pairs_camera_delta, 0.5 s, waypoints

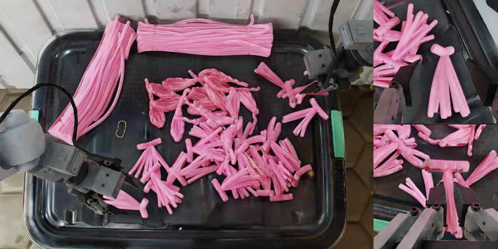R 238 -72 1127, -46 35 82, -18 -94 29, 12. L -115 150 1101, 58 44 69, -35 90 -27, 55. Camera 1150, 0 -30 -95

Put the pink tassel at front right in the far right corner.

R: position x=+2 y=-48 z=+30 rotation rx=+0.2 ry=+2.4 rz=+8.6 grip=-12 | L: position x=+0 y=+3 z=+7 rotation rx=+0.0 ry=+0.1 rz=-0.1 grip=+1
